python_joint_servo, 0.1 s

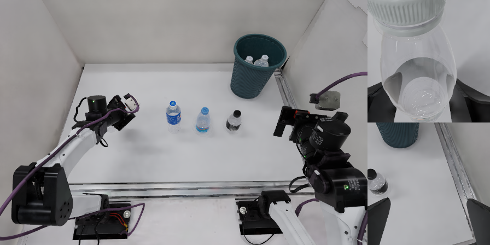R joints 2 36 64 -49 18 0, 203 -345 336, 91 -27 -31, -24 -96 12, 93. L joints -5 78 45 -5 17 46, 379 255 130, 73 -34 -59, -65 -62 -44, 55. Camera -108 11 854, 52 -2 -86, -2 -100 1
right.servo_j([0.042, 0.626, 1.123, -0.847, 0.319, -0.005])
right.gripper.move(0.093)
left.servo_j([-0.084, 1.363, 0.794, -0.092, 0.299, 0.804])
left.gripper.move(0.055)

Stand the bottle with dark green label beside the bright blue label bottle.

left.servo_j([-0.107, 1.363, 0.727, 0.216, 0.390, 0.528])
left.gripper.move(0.014)
